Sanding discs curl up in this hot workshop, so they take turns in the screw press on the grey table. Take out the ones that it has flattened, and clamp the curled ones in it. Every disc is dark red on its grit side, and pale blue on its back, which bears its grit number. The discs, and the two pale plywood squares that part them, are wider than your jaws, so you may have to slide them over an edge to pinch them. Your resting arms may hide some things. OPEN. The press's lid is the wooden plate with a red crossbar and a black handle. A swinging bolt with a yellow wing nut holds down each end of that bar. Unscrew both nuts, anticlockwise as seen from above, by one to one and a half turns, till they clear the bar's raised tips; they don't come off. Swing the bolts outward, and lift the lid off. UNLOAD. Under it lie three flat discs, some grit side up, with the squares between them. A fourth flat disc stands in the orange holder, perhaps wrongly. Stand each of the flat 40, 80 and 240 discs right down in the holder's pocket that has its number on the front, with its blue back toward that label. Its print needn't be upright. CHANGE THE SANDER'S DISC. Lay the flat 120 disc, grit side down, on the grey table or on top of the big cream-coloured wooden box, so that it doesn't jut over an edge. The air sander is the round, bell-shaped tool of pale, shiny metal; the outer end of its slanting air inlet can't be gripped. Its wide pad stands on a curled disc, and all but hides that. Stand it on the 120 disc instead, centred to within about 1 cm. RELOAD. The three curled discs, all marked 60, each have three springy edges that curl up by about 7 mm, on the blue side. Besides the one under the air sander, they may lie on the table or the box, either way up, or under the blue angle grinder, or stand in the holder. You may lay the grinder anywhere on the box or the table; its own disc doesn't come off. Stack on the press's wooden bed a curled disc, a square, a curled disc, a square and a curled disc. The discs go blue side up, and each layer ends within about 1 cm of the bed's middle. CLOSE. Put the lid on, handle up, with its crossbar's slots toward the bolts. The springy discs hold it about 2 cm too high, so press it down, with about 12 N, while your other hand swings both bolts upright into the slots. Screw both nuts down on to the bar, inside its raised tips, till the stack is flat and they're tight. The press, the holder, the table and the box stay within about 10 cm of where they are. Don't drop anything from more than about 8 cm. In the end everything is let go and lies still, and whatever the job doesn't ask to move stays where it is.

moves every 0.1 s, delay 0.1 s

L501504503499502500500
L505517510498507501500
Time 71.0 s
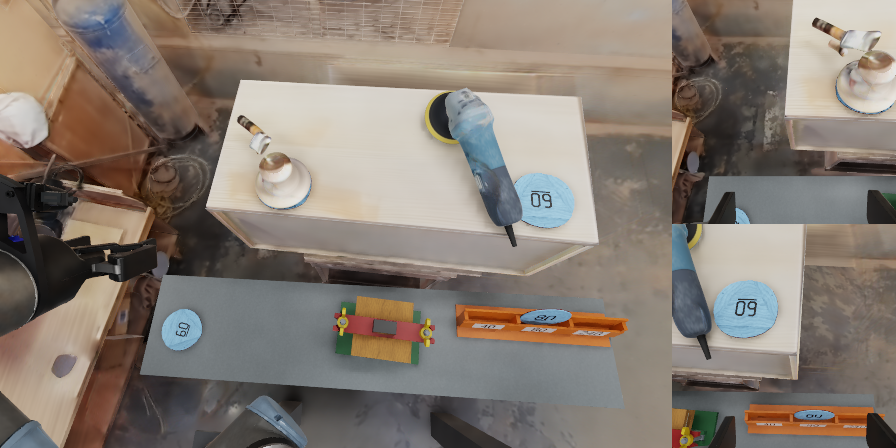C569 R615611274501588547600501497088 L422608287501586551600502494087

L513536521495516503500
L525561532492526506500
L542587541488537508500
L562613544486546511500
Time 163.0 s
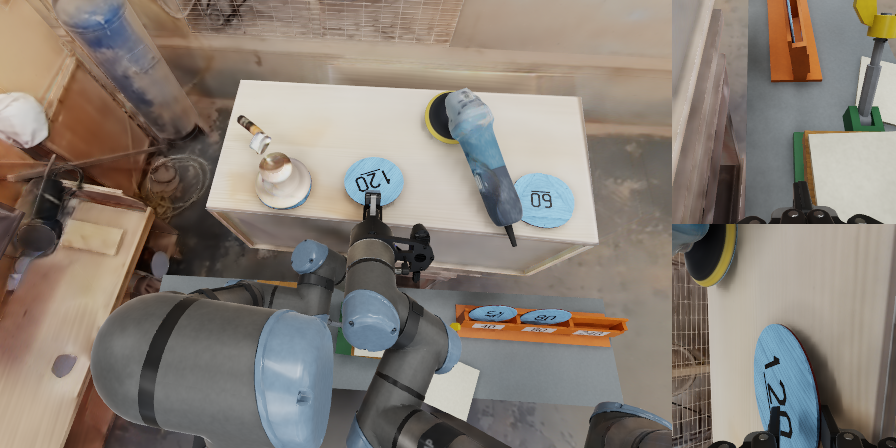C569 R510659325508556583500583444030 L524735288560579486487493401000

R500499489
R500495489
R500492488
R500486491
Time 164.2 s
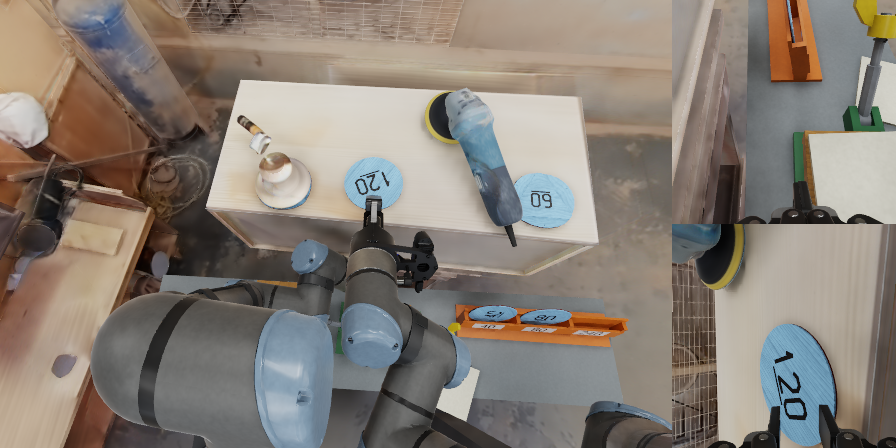C569 R510654321508556583500583444030 L524735288560579486487493401000

hold
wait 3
R499504496
R499511485500501499500
R498522469501502498500
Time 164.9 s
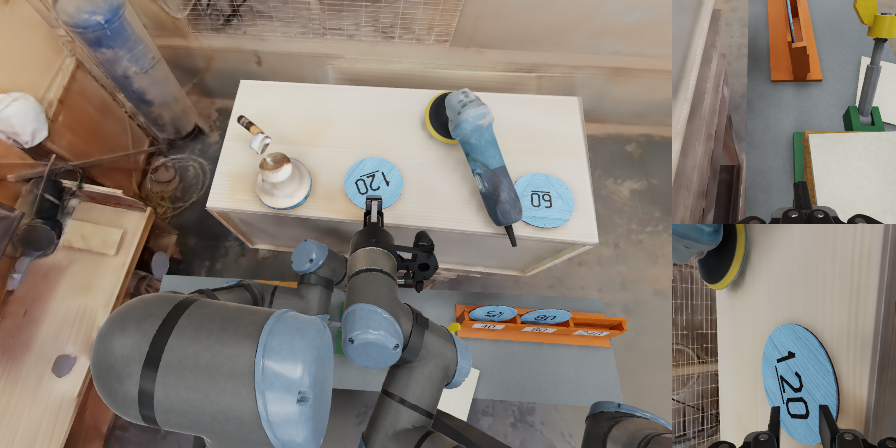C569 R510653320508555583500583444030 L524735288560579486487493401000

R500534451502502496500
R502542436504502495500
R506547425507502495500
R510547419511500495500
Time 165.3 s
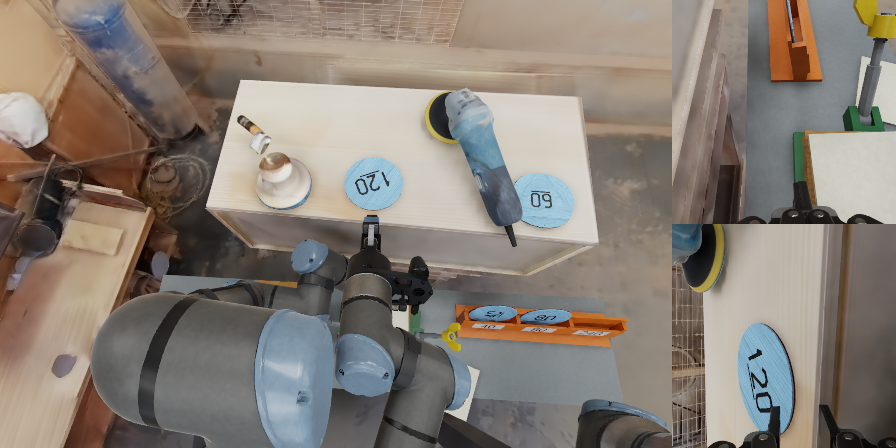C569 R510660310510554583501584446030 L524735288560579486487493401000

R514543418514498495500
R517538423517495496500
R518531431518493497500
R517524441517491499500
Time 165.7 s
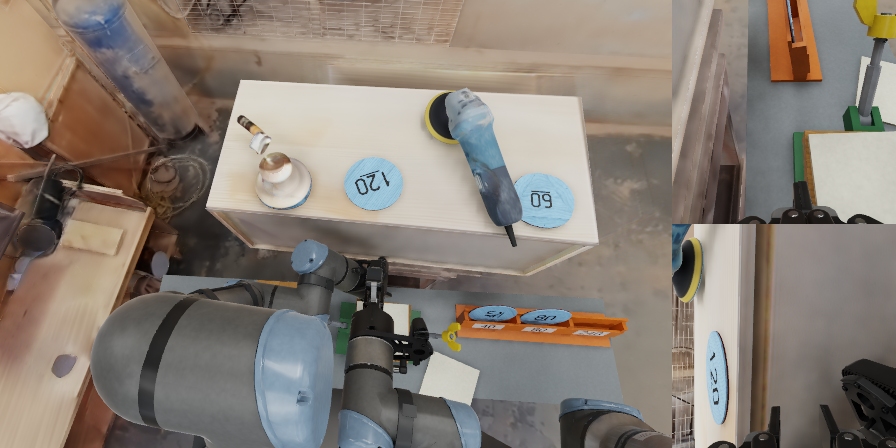C569 R512671291512545589505589454030 L524735288560579486487493401000

R515517453515491500500
R512512467512492500500
R508507479508494500500
R505504488505497500500
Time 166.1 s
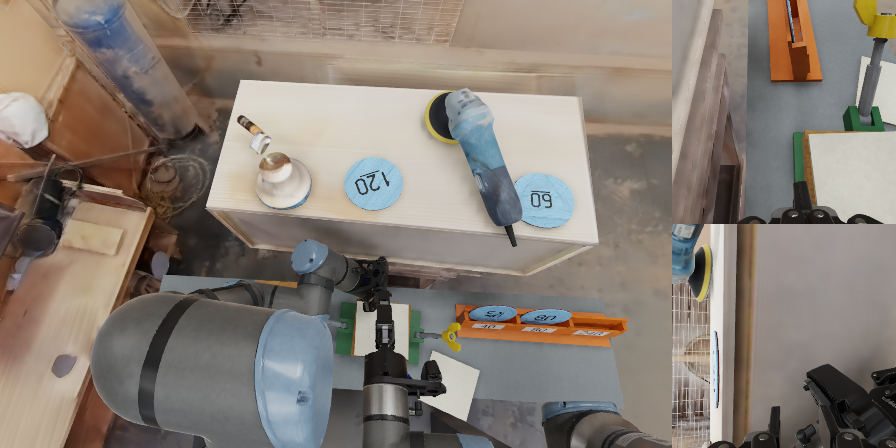C569 R516676279506533594508594467030 L524735288560579486487493401000

R503502494
R502501497
R502501499
hold
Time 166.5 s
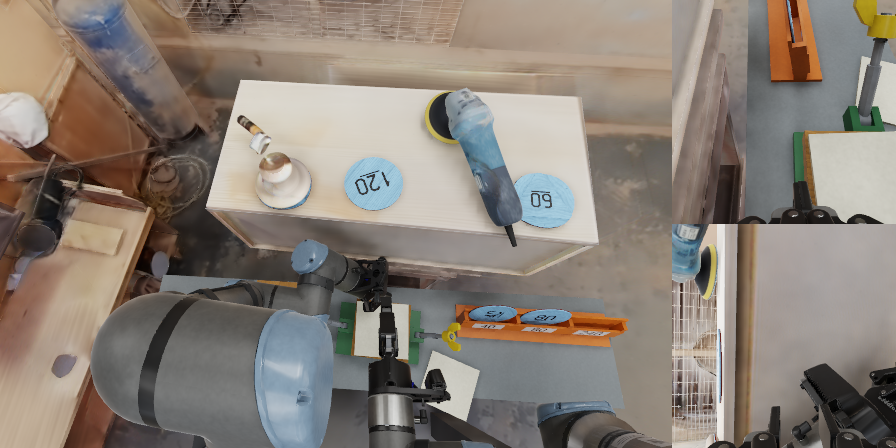C569 R516676277504530595508595470030 L524735288560579486487493401000

hold
hold
R499503499
R494510495499500500500
R488522488498500501500
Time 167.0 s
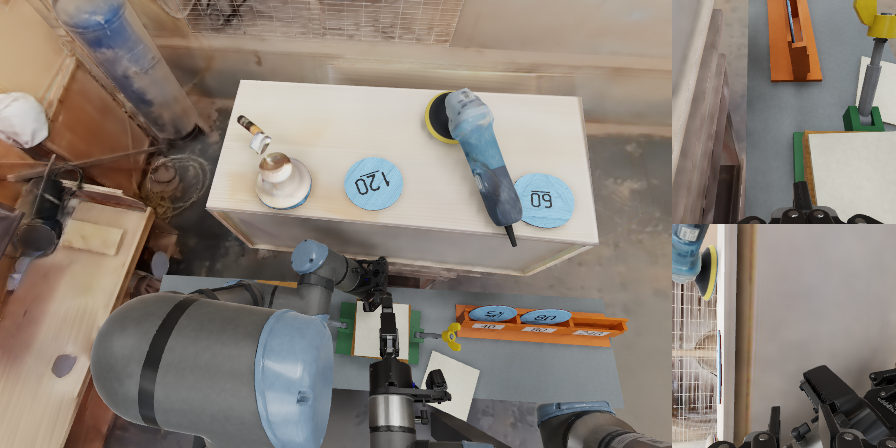C569 R517676276504530595508595470030 L524735288560579486487493401000

R481536480
R475550472497501501500
R473563464497501501500
R474574458497503501500
